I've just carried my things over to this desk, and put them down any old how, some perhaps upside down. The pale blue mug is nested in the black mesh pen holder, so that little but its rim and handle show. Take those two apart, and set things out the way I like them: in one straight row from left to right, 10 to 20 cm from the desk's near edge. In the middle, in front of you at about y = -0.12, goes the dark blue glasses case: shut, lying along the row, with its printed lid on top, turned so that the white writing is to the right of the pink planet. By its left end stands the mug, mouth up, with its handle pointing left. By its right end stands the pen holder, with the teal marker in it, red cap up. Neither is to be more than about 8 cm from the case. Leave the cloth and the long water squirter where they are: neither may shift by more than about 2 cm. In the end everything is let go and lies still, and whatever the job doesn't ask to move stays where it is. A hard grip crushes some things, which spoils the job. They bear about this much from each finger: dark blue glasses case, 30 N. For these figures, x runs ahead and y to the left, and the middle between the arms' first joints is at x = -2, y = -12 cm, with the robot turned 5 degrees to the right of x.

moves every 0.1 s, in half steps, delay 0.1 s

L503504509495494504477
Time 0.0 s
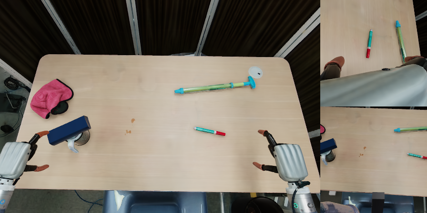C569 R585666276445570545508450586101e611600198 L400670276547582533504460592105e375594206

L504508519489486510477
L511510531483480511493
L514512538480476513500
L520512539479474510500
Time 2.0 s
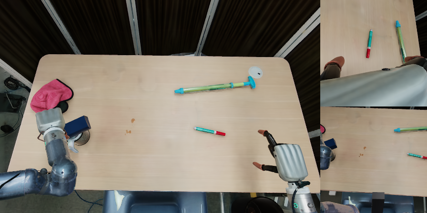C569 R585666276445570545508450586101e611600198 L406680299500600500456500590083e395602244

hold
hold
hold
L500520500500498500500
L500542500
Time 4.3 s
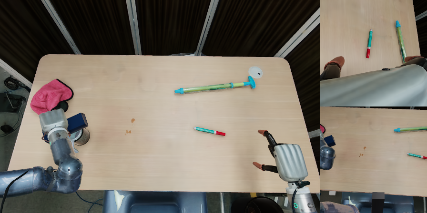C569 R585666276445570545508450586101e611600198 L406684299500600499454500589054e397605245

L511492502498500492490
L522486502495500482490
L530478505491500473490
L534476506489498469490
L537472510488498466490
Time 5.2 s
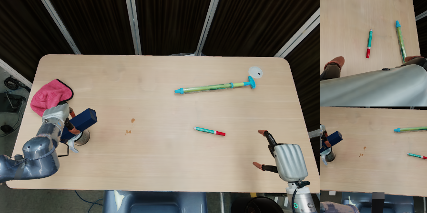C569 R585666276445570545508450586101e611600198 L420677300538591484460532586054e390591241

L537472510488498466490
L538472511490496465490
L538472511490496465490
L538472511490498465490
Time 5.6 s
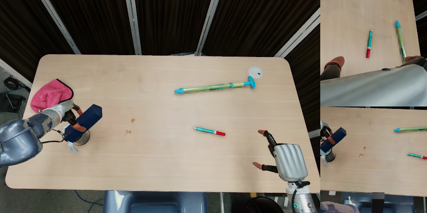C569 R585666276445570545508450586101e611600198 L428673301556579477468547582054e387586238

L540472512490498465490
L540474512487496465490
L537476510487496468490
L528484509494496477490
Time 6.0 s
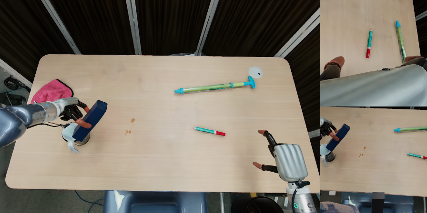C569 R585666276445570545508450586101e611600198 L436667302575559469483562576054e387586237

L523488505495496482490
L521490501494498484490
L519490503494498484490
L518492502494498487504
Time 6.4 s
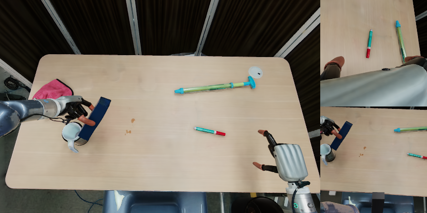C569 R585666276445570545508450586101e611600198 L440665303581549468489567574054e387588238

L513494501496500488500
L513492501498500489500
L513492501495498490500
L513494501495500490500
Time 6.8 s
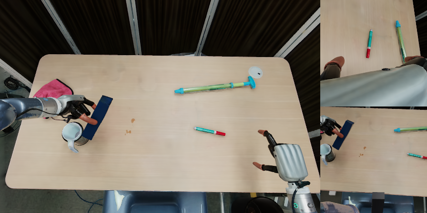C569 R585666276445570545508450586101e611600198 L443663303585540467495570571054e387591238

L512494503498498492500
L508498503
L503498499
hold
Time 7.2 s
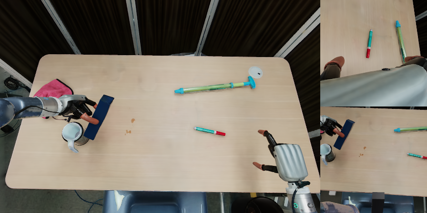C569 R585666276445570545508450586101e611600198 L445662303587536467497571570054e388592239

hold
hold
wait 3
R478494498508494498481 L515496488493504496500
R456486498516486498481 L529492474485510493500
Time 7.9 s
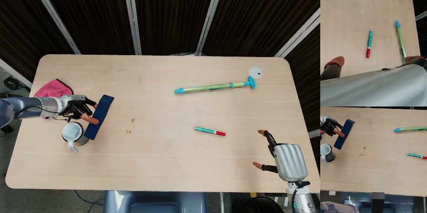C569 R584666276445570546507449586096e611601198 L445662303587535466498572570054e388592239

R438482496520482499494 L542488461480512490500
R434480495522480495500 L547486457479514489500
R443482496518482498500 L538490463482512491500
R443482496518482498500 L540488464482512491500
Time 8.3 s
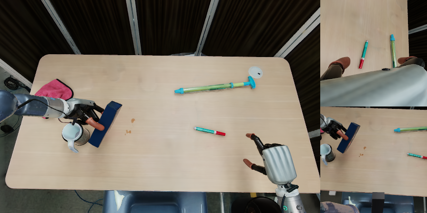C569 R573662275440565548496438578084e610607199 L453659296586524455509580560054e391593242

R436480496521480497500 L544486457479514489500
R443484496519484500500 L541488462480512490500
R444482497520484499500 L539490461482512491500
R436478496522480495500 L545488456480514490500
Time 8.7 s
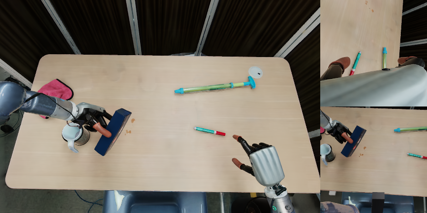C569 R561659275436559549486428568084e607613202 L461657288583512446519586548054e396595247

R443480496518482498500 L541488460482512491500
R443482496520482499500 L539488461480512490500
R436480496523482498500 L543488456479514489500
R443482496518484498500 L539488461482512491500
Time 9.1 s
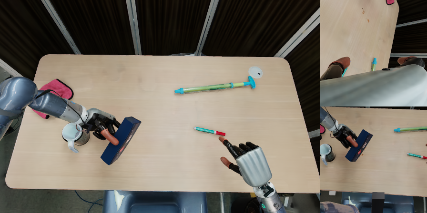C569 R549655274431554548476420554084e605618206 L469654280579498438529589534054e401598250

R446482496518482498500 L539488461482512491500
R437478497523480498500 L544488457479514489500
R443480496520482499500 L539488461482512491500
R443480496518484498500 L528492471487508494500
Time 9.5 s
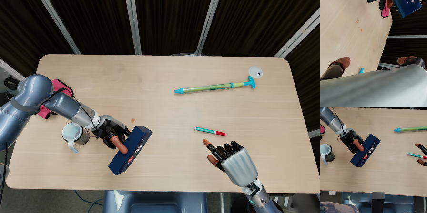C569 R537652273426548546468414539084e601622211 L477652273573484433538591520054e407601254

R436480496522482495500 L522494476489508495500
R444482495518482498500 L519494479489506495500
R446482496520482499500 L510496488495504497500
R437478497523480498500 L503500495
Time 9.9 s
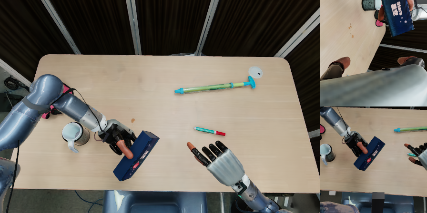C569 R527648273422545544463411525084e597624217 L481650269569478431541590512054e411602255

R443480496518482498500
R444482495518484498500
R437480495524482496500
R444482495518482498500
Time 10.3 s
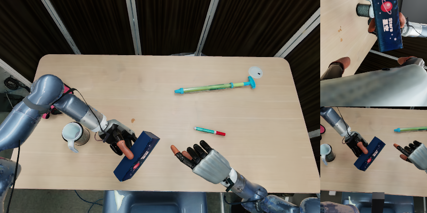C569 R513644272417540539458409504084e591626225 L481650269569477431542590512054e411603255

R443488499516484498500
R441492502516486498500
R448494502513490499500
R461502505506494499500
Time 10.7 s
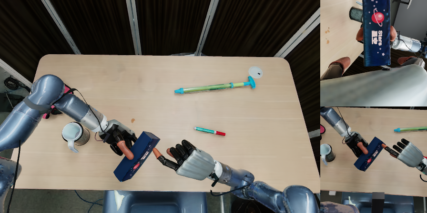C569 R502642272414537535457410489084e583627232 L481650268569477431542590511054e411603255

R467510510
R474510511
R479506510
R483506508
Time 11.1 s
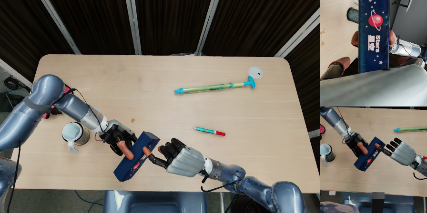C569 R496643274413537534457411487084e578629234 L481650268569477431542590511054e411603255

R491504503
R491504503
R490504505
R487504506
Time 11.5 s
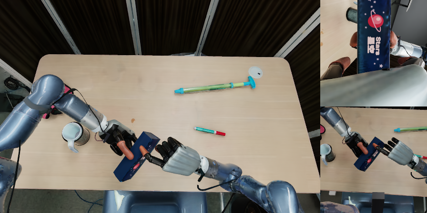C569 R494644274413537534457411487084e576631234 L481650268569477431542590511054e411603255

R487504506
R490504505
R496502502500500500460
R499500502500500500460
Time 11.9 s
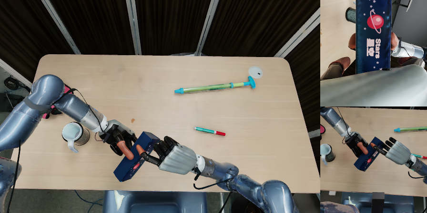C569 R491645275413537534457411487071e574632235 L481650268569477431542590511054e411603255

R499500502500500500487
R499500502502500501492
R499500502502500501492
R500498500500502500492
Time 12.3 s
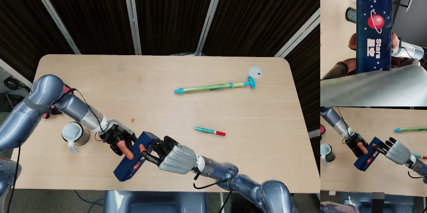C569 R491645275413537534457411487055e573632235 L481650268569477431542590511054e411603255

hold
hold
hold
hold
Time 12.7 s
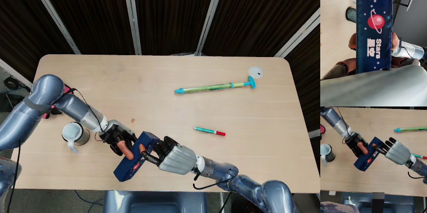C569 R491645275414537534457411487055e574632235 L481650268568477431542590511054e411603255

hold
hold
L500500500500500500528
L500500500500500500528
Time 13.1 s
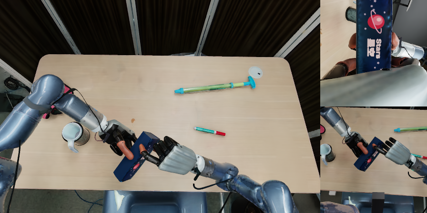C569 R491645275414537534457411487055e574632234 L481650268568477431542590511056e411603255

L500500500500500500513
hold
hold
hold
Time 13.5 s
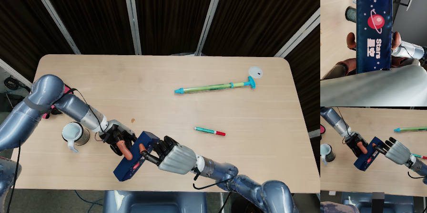C569 R491645275414537534457411487055e574632234 L481650268568477431542590511069e412603256

hold
L480508520
L459514540
L448520543504494512525
L447522535508490524525
L460514522510496518512
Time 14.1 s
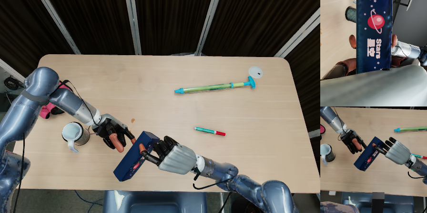C569 R491645275414537534457411487055e574632234 L473654275571482431537592514086e416601257

R502512501493504500490 L463514517513496520500
R504524500485510497490 L457518515516492527500
R508538503476518496490 L445522519520492532500
R512548503470520495490 L445522519522494533500
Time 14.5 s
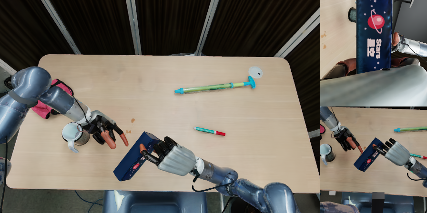C569 R492648275416540536456410496055e576632232 L465658279576502435519595524091e409596255

R512552503468522494490 L446520517520494532500
R511552505468522494490 L446520517519494534500
R509552504468522494490 L446522517519494534500
R512552503468522494490 L448522518520494532500
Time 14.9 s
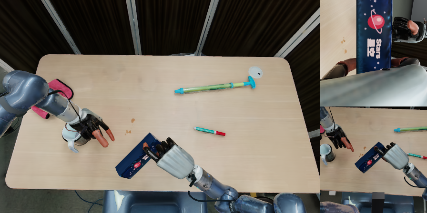C569 R494658276424551539453414522055e582634225 L455662282576528441494593537091e402590252

R512550503467522495490 L446522517519494534500
R512550503469522497490 L447520516519494534500
R511552502469522497490 L449520517519494534500
R509552501468522494490 L449522517519494534500
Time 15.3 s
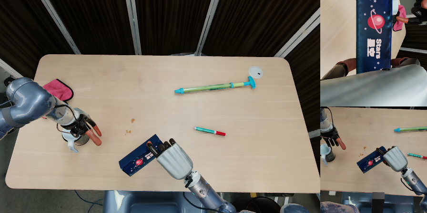C569 R496668277432563538456424547055e584636219 L444667286569553451470583547091e400586251

R509550501467522495490 L449522517517496533500
R509548501468522498490 L450520515517496533500
R509550501469522497490 L450520515519494534500
R508550503469522497490 L450522515516494534500
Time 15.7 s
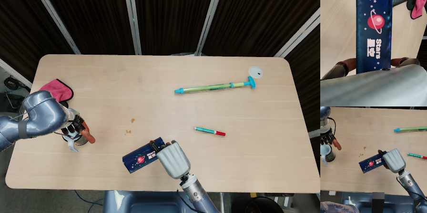C569 R498679277441574533462438569055e584639212 L434672290557574464449566555091e402584252

R508550503468522498490 L451524513516494534500
R507548500468522498490 L452524512516496534500
R507548500468522498490e478516490 L452524512514496533500
R506548502468522498490e474516500 L454524513515494531500
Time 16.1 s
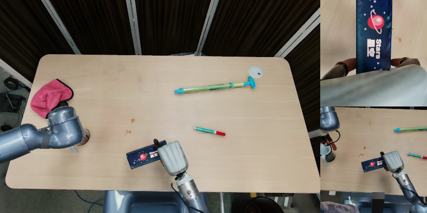C569 R501689277449582525473457586055e581643206 L424677294538590478432544559091e407586255

R506548502469522497490 L452524514517494533500
R505546503469522499490 L451524513516494534500
R506548502469524499490 L454524513514492533500
R508548503468524498490 L455526511514492533500
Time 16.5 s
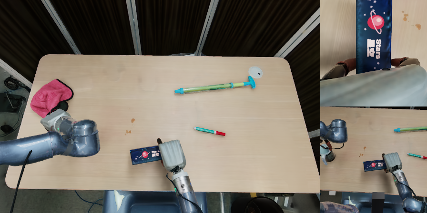C569 R502698278455588515484475595055e576646206 L415681297520597490422522559091e413592258

R506548502471522498490e463506535 L466520509511494526500
R504544500477518499490e470500547 L479514503506498516500
R502532501483512496490 L487508506505498510500
R502526501491506499490 L492504502503498507500
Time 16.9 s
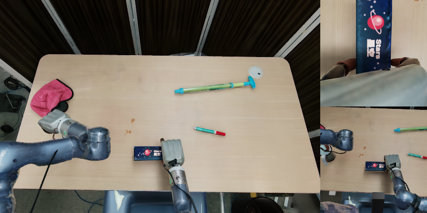C569 R504708278459591503499496600055e568648211 L407685299502600499418502557091e420600259

R499522502
R500522500498502499490e493492529
R496516500e492490535
R498514499
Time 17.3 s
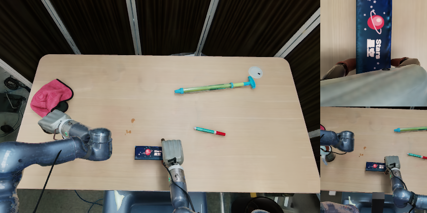C569 R504713278459591502502499600055e566647215 L407686299500600500417500556091e421602259

R503516499
R500516500
R496514500e494490527
R496508500e495488533
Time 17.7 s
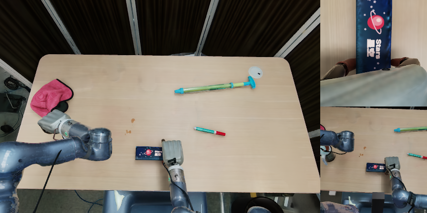C569 R505716278459591502502499600055e565647217 L407685299500600500417500556091e421602259

R502504501499498497526
R503504499498500499526
R501502498498500499514
R500500500500500500505
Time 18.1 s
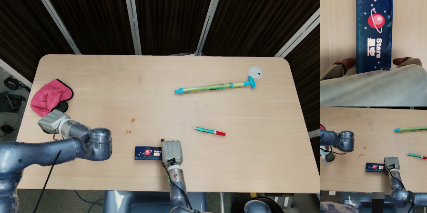C569 R504716278459591501502500600068e564645221 L407685299500600500417500556091e421602259

hold
hold
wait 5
R500472500 L500520500
R500442500 L500542500
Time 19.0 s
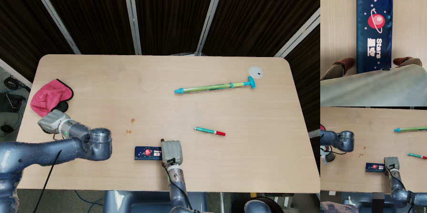C569 R504716278459591501502500600069e565644221 L406686299499600501417499556091e421602259

R519434508499502502473 L502544497
R540444512499502502473e545464534 L502532497
R552448515500504500489e548458536 L501526498
R529468507 L501518498
